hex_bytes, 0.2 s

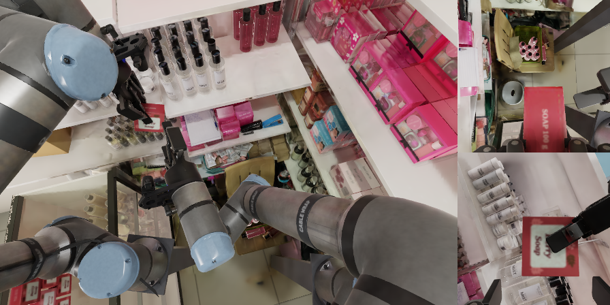R -184 458 260, -44 10 89, 30 -92 25, 88. L -230 437 307, 20 97 -15, 20 -19 -96, 33. Camera 937, -4 91 41, 100 5 0

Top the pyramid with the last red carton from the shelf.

7FC7FB6718008008000005CA86A83877D82A92CFFE
